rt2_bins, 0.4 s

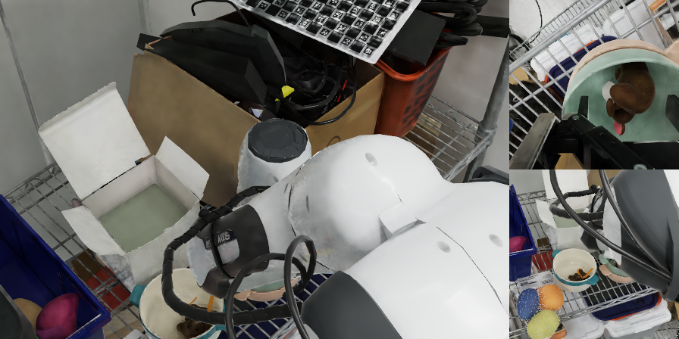R 653 -202 69, 17 -10 -98, 49 87 -1, 76. Camera 169 237 1030, 49 -43 -76, -66 -76 0

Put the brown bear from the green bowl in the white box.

0 128 128 129 127 129 129 71
